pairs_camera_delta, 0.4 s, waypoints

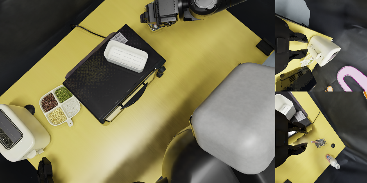R 57 -272 797, -8 -20 98, 99 -12 6, 43. L -404 298 903, -40 -75 54, 59 -65 -47, 27. Camera 1001, 0 -17 -99

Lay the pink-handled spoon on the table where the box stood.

R: position x=+22 y=-12 z=+89 rotation rx=-3.0 ry=+3.6 rz=+6.2 grip=-7 | L: position x=+0 y=+0 z=+0 grip=-1
